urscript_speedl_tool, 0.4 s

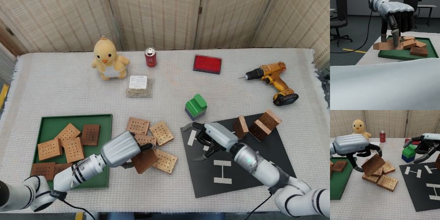R 67 728 202, -95 20 -25, -26 0 97, 91, tips -23 73 143, -26 152 150, -37 81 95, -41 87 70, -53 92 57. L -96 753 173, 52 85 -4, 74 -43 51, 85, tips 0 74 139, 12 150 148, 23 82 97, 37 84 82, 59 86 88. Camera 902, -2 91 41, 100 2 0

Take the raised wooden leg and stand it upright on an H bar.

speedl(in_tool([0.027, -0.014, 0.079, 0.03, 0.42, 0.10]), a=5) # right
rq_move(17) # right
set_thumb([0.000, 0.000, 0.000]) # right
set_index([0.000, 0.000, 0.000]) # right
set_middle([0.000, 0.000, 0.000]) # right
set_ring([0.000, 0.000, 0.000]) # right
set_little([0.000, 0.000, 0.000]) # right
speedl(in_tool([-0.041, 0.091, 0.028, 0.02, -0.11, 0.46]), a=5) # left
rq_move(154) # left
set_thumb([0.000, 0.000, 0.000]) # left
set_index([0.000, 0.000, 0.000]) # left
set_middle([0.000, 0.000, 0.000]) # left
set_ring([0.000, 0.000, 0.000]) # left
set_little([0.000, 0.000, 0.000]) # left
